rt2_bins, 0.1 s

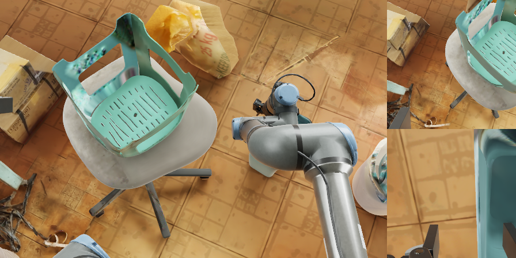R 758 -314 328, 15 10 -98, -49 -86 -16, 53. L 377 343 1229, 46 0 -89, -2 -100 -1, 88. Camera 11 -70 2052, 37 2 -93, 4 -100 0

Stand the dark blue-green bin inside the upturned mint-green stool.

0 127 128 117 125 130 129 102 128 128 128 128 128 128 0
